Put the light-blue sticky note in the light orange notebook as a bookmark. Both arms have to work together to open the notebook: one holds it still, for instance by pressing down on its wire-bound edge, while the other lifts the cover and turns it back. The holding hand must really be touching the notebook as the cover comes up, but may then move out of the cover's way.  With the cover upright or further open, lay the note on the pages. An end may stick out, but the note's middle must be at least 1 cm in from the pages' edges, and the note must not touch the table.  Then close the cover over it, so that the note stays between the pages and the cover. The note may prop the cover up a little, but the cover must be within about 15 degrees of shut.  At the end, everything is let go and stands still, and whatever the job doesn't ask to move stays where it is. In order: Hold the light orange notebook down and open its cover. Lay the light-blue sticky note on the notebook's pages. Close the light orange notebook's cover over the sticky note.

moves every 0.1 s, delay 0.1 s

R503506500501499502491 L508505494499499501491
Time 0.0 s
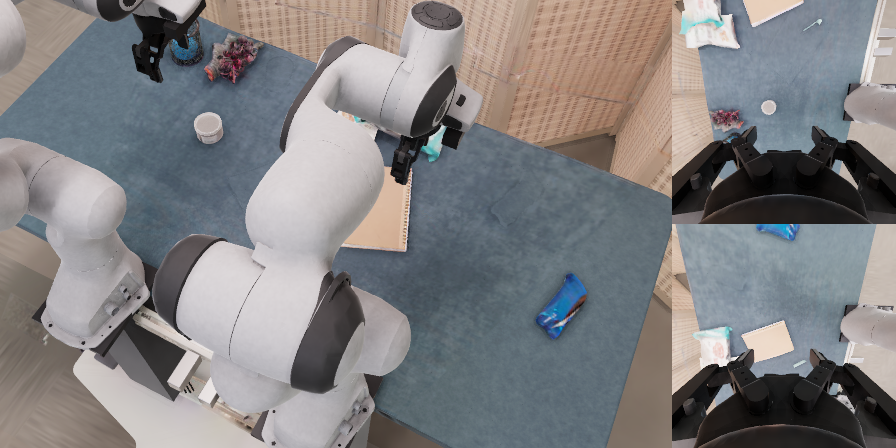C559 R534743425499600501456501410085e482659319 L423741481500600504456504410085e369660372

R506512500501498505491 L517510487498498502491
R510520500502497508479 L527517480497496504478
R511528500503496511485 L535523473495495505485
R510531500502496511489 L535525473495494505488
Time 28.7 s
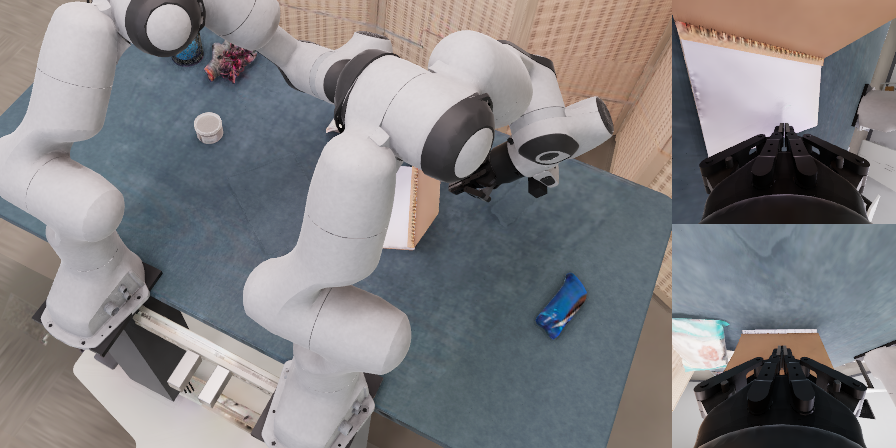C559 R561792445436576508487500401002e525667389 L514810453494584446490445417004e428684456

L499499499500500500513
L499499499
hold
hold
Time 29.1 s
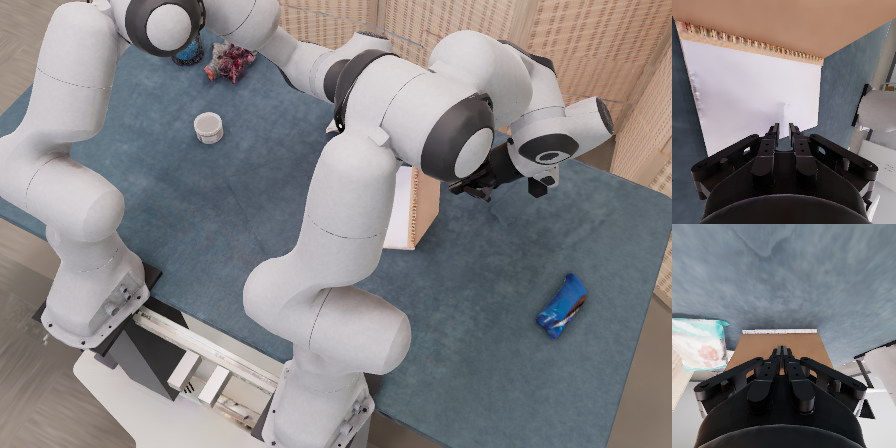C559 R561792445436576508487500401002e525667389 L514810453494584446490445417017e428684456

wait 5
L500497505
L501494509
L502488518500500500507
L503483525500500500507
L499473530501500500514
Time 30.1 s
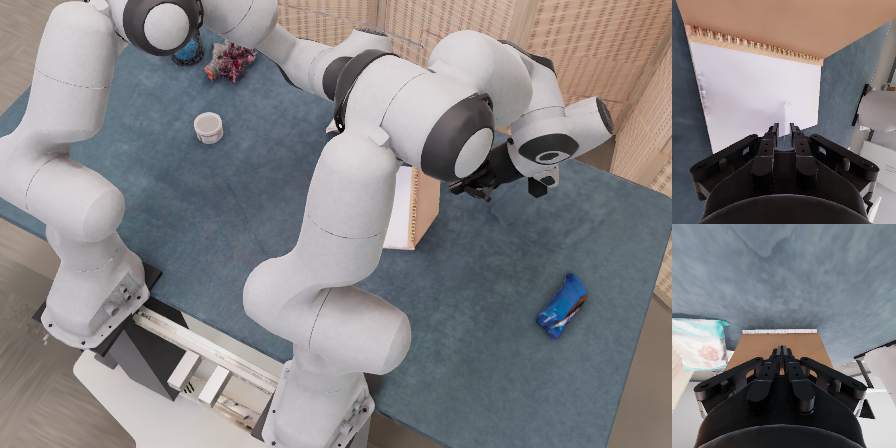C559 R561792445436576508487500401002e525667389 L514808455495584447491446416024e427682456

L494466532504501500508
L492471525504502501506
R502496502 L484470523507502501521
R504492504500498500499 L477471521510502500522
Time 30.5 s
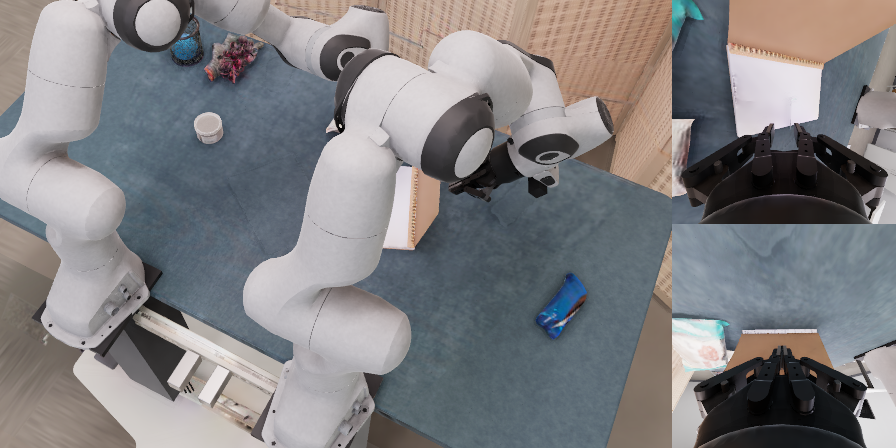C559 R561792445436576508487500401002e525667389 L513799464496587451491451414035e423678454

R505489506 L472473520512502500519
R496485506 L465473521514502500530
R486482505499498499499 L461474522516502499521
R478480503 L461476521516501499521
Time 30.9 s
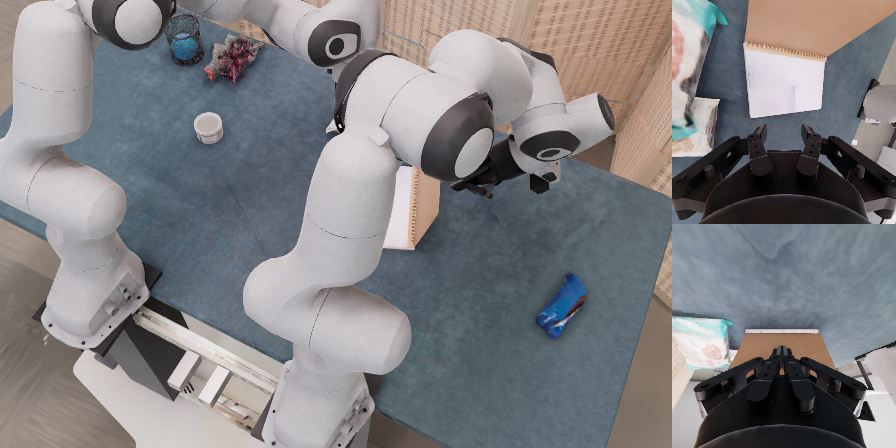C559 R562790447437577509488502401002e524666388 L506791470496592461491461408064e418670447

R466479502497499496499 L460478519516502499521
R456479500496500492499 L460480518515502499512
R455481498496500490499 L463483516514502499510
R450486497497500489499 L467486514512502498500
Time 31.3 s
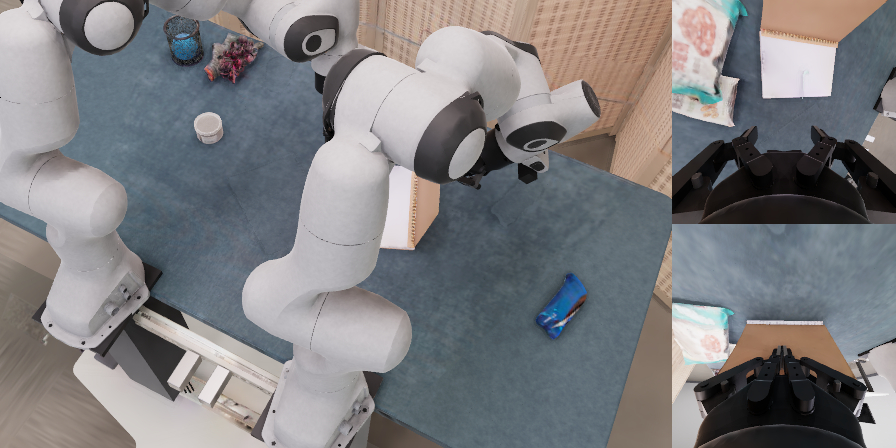C559 R553787450440580507489501401002e519662384 L497785475497597475491475404085e411662438

R448491496497500489499 L471488513510502499500
R450496494497501489499 L474489511509503499500
R450503494497501488499 L482493509506503499500
R451509494498501488499 L489496506504503499500
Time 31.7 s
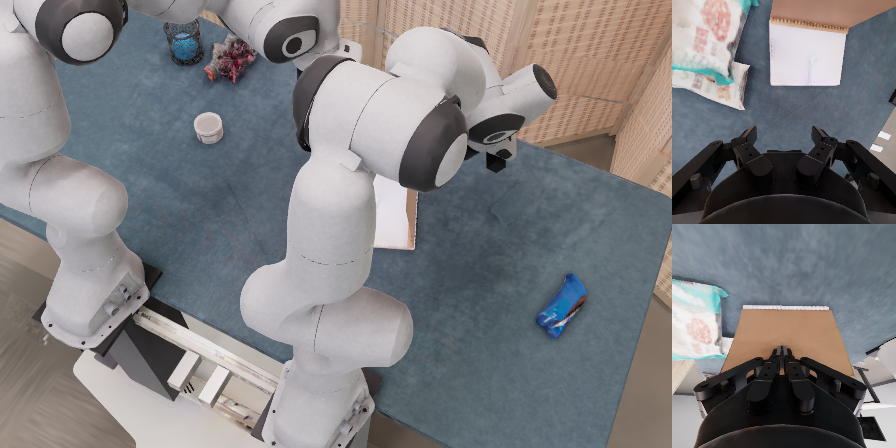C559 R539786452448585506490501401002e512657377 L490782478498599484491484402085e407658431

R456511494498501489499 L495498504502502499500
R460518494498501489499 L498500504
R464523495497501489499 L499500504
R472521495498501490499 L500500504
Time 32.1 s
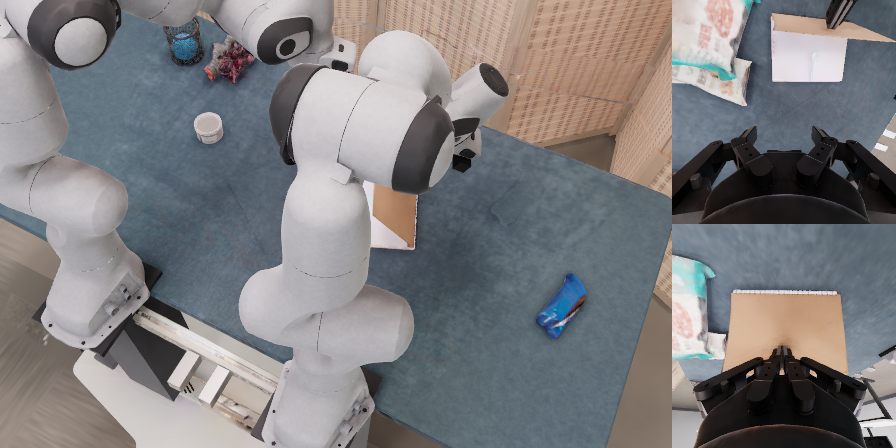C559 R527792452458591505490501401002e508656375 L488781478498599486490486402085e406657429

R476522496498501491499 L500500504
R482522498498501492499 L500500502
R486522499498501493499
R489522500498502495499
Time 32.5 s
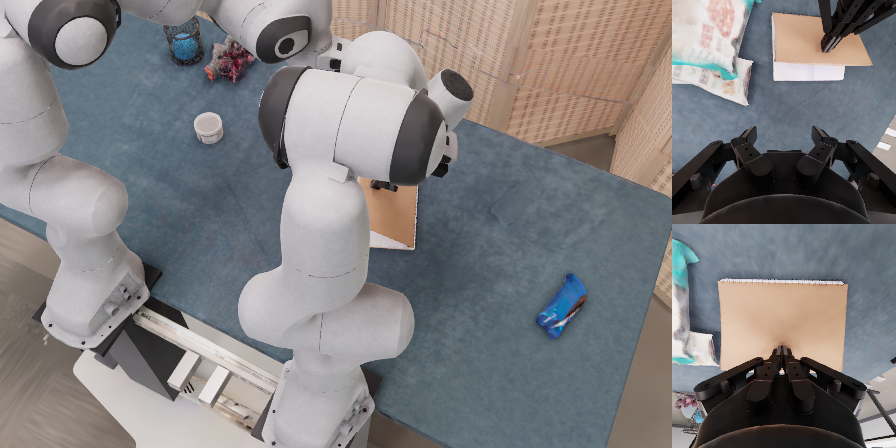C559 R521798452466594504491501400002e505656376 L488781479499599486489486402085e406657429

R491520500498502496499 L502500499
R493518501499502497499 L502500499
R495514501
R496512501
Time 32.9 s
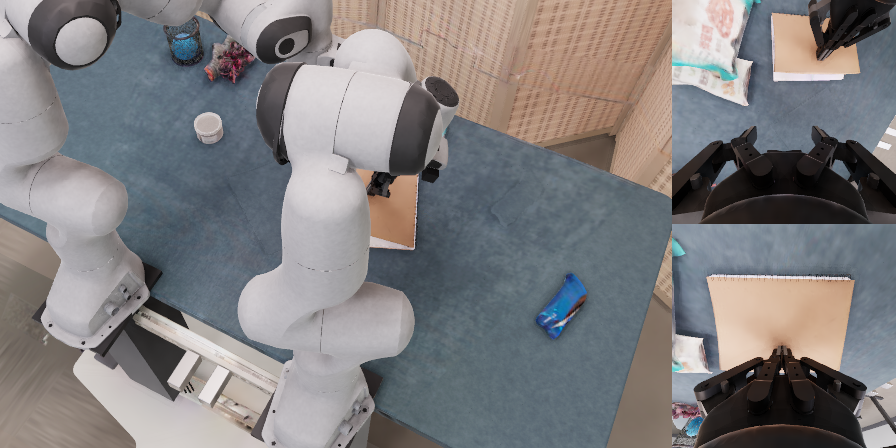C559 R519803451468595504490500401002e505657379 L488781479499599486489486402085e406657429

R496511501
R496511501
R496511501
R496512501
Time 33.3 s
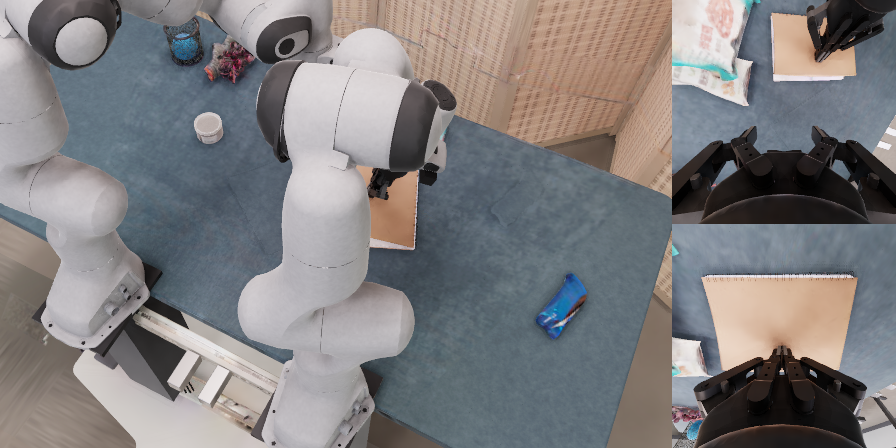C559 R519805451468595504488501401002e505657381 L488781479499599486489486402085e406657429

R496514501
R496514501
R496512501
R498507502
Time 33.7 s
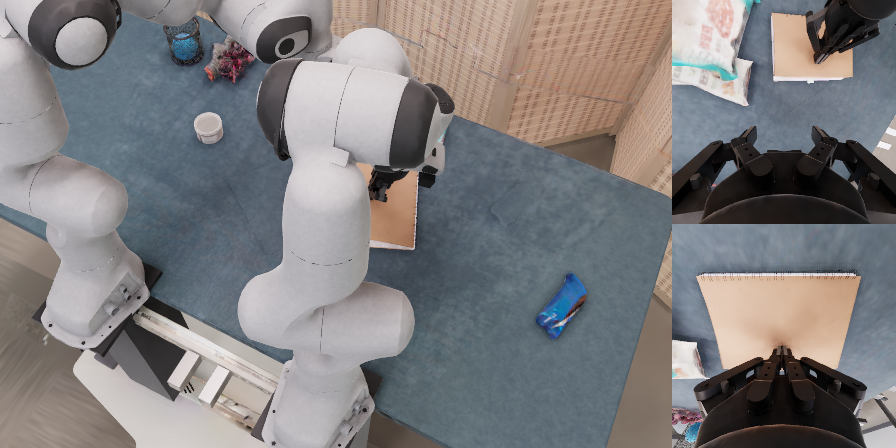C559 R518807451469595504488500401002e505658382 L488781479499599486489486402085e406657429

R499503504
R499503504
R499503504
R499503504
R499503504
R499503503
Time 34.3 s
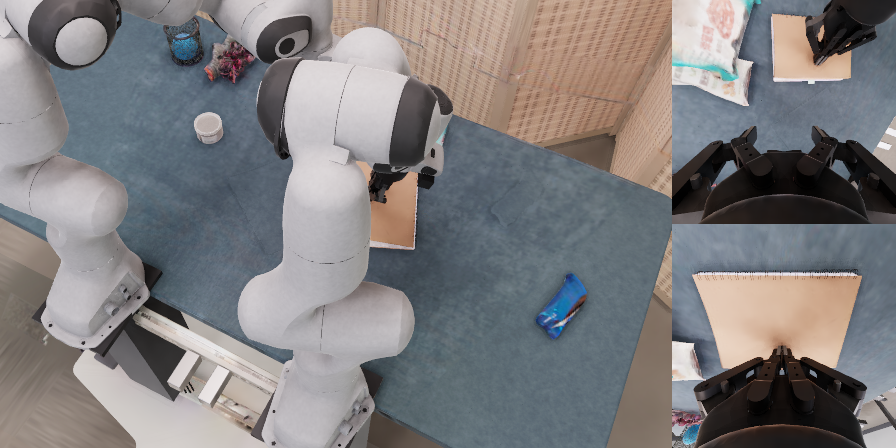C559 R518807451469595504489500401002e505658383 L488781479499599486489486402085e406657429

R499503502
R501491501
R503479501
R510460500499500500536
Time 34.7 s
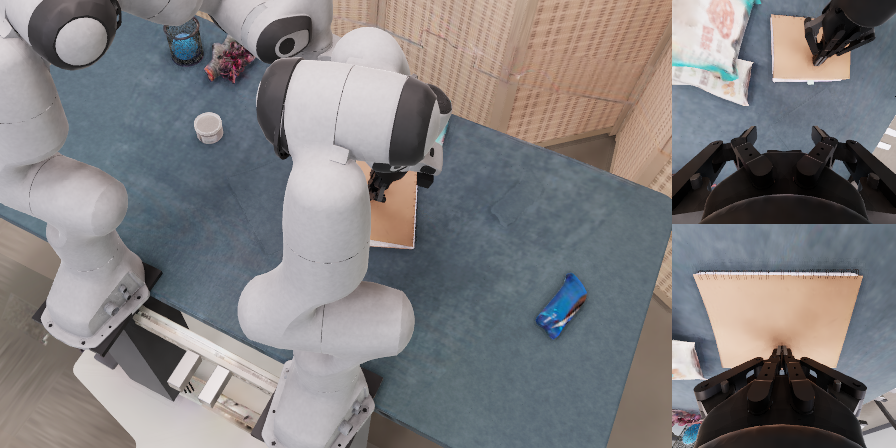C559 R518807452469595504489501401002e504658381 L488781479499599486489486402085e406657429

R515442497499500500536
R519432495499501501540
R521429492499502502540
R520438488499502502540
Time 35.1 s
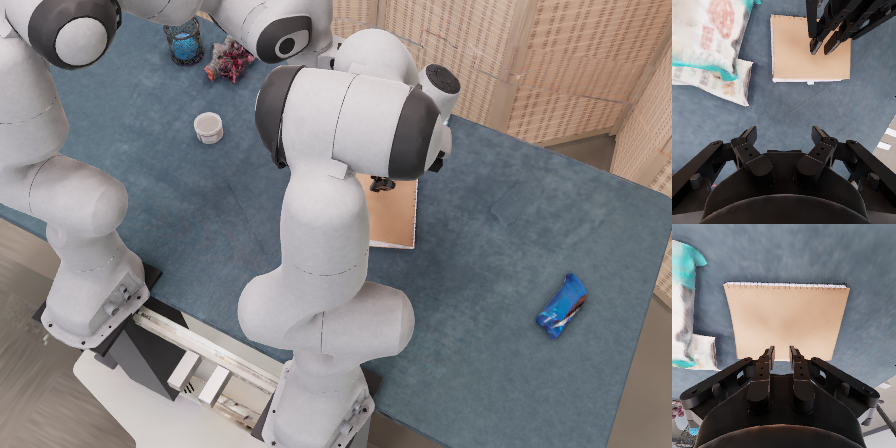C559 R523794454470595504491501400033e505655374 L488781479499599486489486402085e406657429

R519448486499502501540
R513465486498502501540
R507479486497501501534
R503488487497501501524
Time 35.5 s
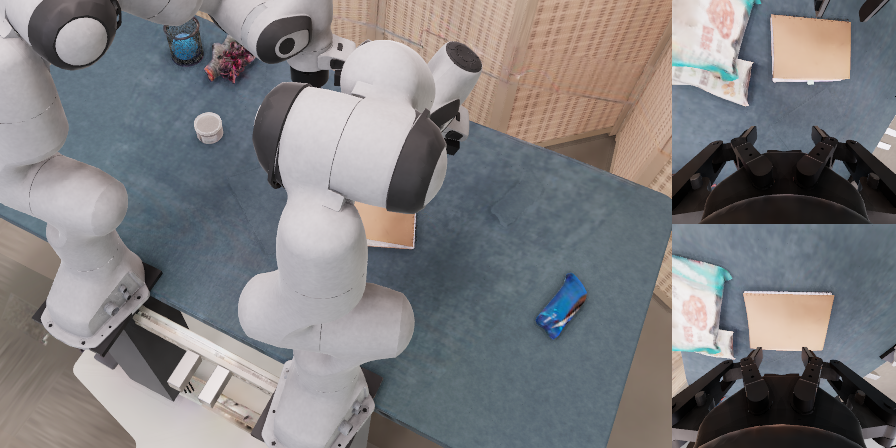C559 R527782454469595506490503401070e505653365 L488781479499599486489486402085e406657429

R502493488496501500515
R502493488496501500506
R502493488496501500500
R502492491
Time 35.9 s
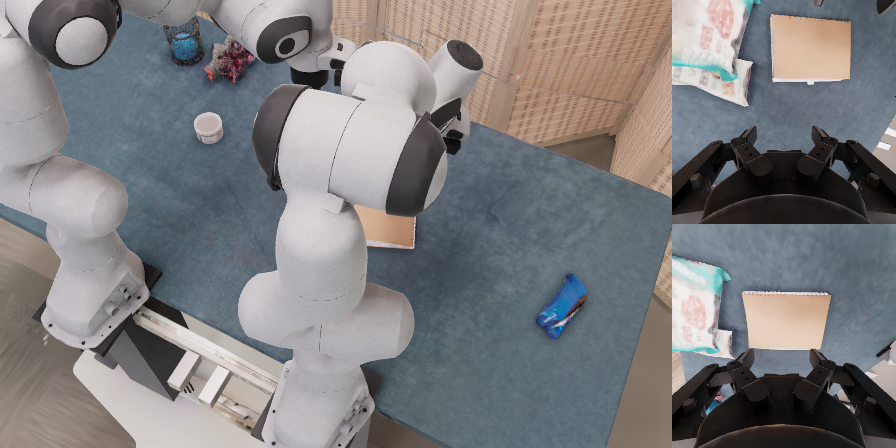C559 R527782452470595504490500400085e505653364 L488781479499599486489486402085e406657429

R502493494
R501494497
R500497498
hold
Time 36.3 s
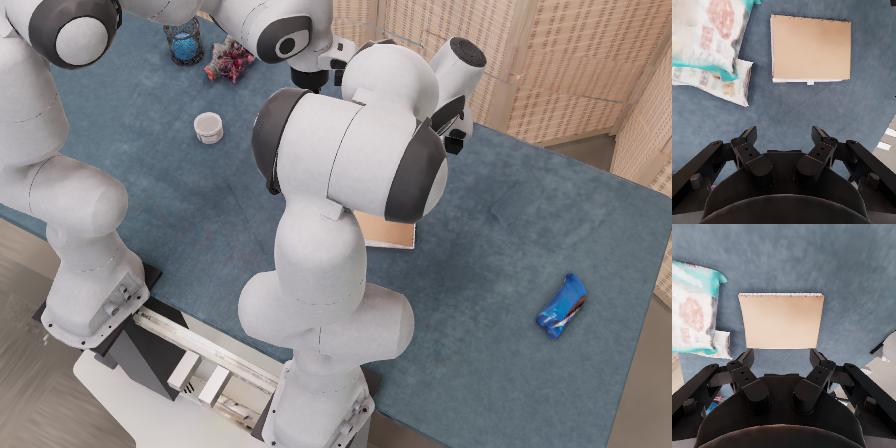C559 R528780451469595503489500401085e504652362 L488781479499599486489486402085e406657429

R499502499
R499503499
R499503499
R499503499
R499503500
R500502500
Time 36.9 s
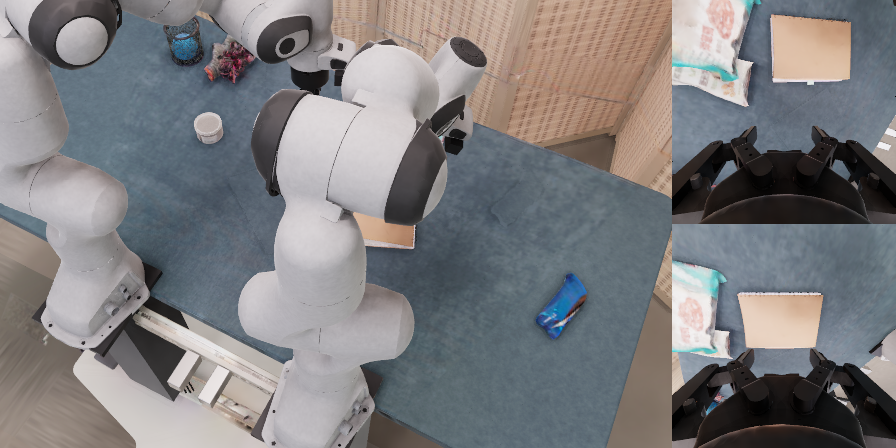C559 R528780451469595503489499401085e504652361 L488781479499599486489486402085e406657429

hold
hold
hold
hold
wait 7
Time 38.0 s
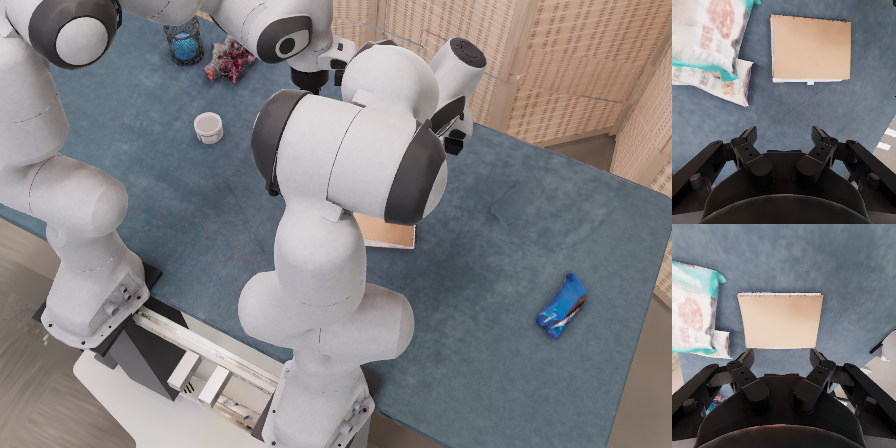C559 R528780451469595503489499401085e504652361 L488781479499599486489486402085e406657429

hold
hold
hold
hold
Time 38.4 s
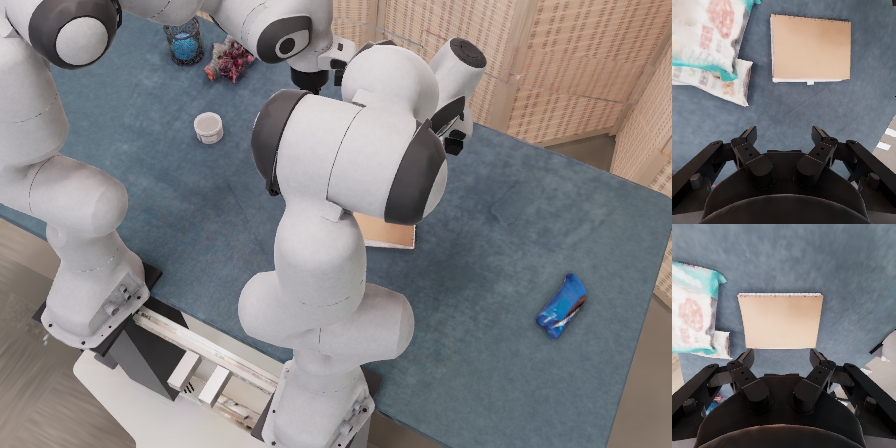C559 R528780451469595503489499401085e504652362 L488781479499599486489486402085e406657429

hold
hold
hold
hold
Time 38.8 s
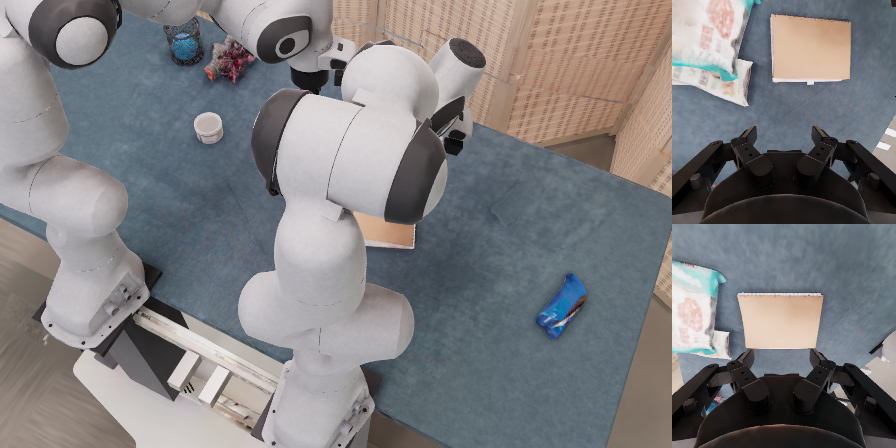C559 R528781451469595503489499401085e504652362 L488781479499599486489486402085e406657429

done
